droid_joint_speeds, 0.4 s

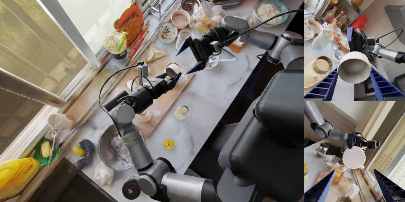R joints -16 -52 14 -91 28 -65 -40, 376 -120 289, 18 97 17, 82 -24 52, 93. L joints -53 34 -22 -77 120 76 111, 383 -55 300, -18 -97 -17, -65 -2 76, 70. Camera 296 225 1039, 12 -17 -98, -81 -58 0

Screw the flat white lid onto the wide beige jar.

[-0.04, 0.14, 0.11, -0.24, 0.10, 0.36, 0.07, 0.11, 0.00, 0.00, 0.00, 0.00, 0.00, 0.00, 0.00, 0.72]
